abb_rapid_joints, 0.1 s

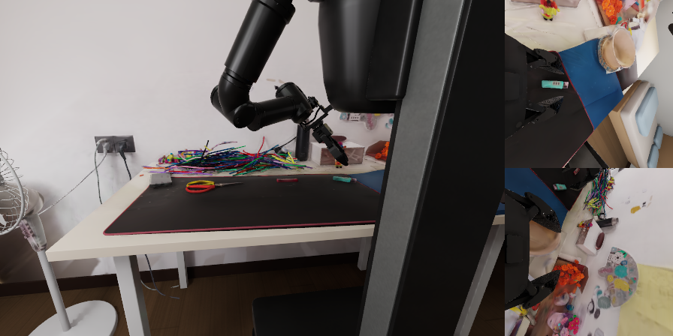R joints 32 -9 -59 -140 -1 42 77, 274 -446 238, 75 29 -59, 39 -92 4, 92. L joints -19 28 -54 -114 -20 29 -77, 227 -76 79, -33 -58 -74, -86 50 0, 57. Camera -512 370 291, 95 -12 -29, -13 -99 0
T_ROB_R: MoveAbsJ [31.7,-8.5,-59.3,-140.0,-0.8,42.5,76.9], vmax, fine, tool0;
T_ROB_R: g_MoveTo 92.4;
T_ROB_L: MoveAbsJ [-19.3,27.8,-54.1,-114.3,-19.6,28.8,-76.9], vmax, fine, tool0;
T_ROB_L: g_MoveTo 57.5;

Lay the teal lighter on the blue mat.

T_ROB_L: MoveAbsJ [-19.5,27.3,-54.8,-110.5,-19.4,25.1,-75.9], vmax, fine, tool0;
T_ROB_L: g_MoveTo 57.8;
